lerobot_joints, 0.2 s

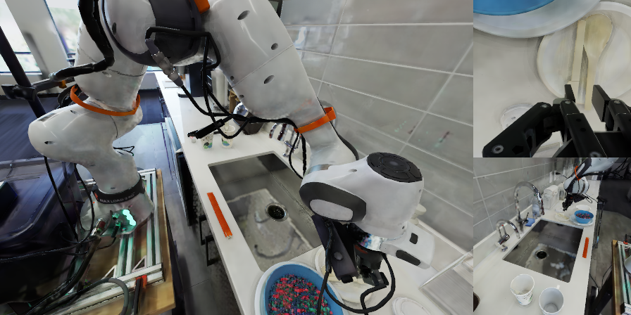R joints -36 35 -2 -106 16 156 -30, 556 -436 262, 24 -10 -97, 37 93 0, 27. Camera 159 -518 746, 33 75 -57, 93 -37 5
{"j1.pos": -36.1, "j2.pos": 35.2, "j3.pos": -2.4, "j4.pos": -105.5, "j5.pos": 15.5, "j6.pos": 155.5, "j7.pos": -30.0, "grip.pos": 30}

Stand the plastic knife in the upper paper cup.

{"j1.pos": -36.4, "j2.pos": 38.1, "j3.pos": -1.9, "j4.pos": -104.4, "j5.pos": 15.7, "j6.pos": 156.9, "j7.pos": -30.6, "grip.pos": 22}
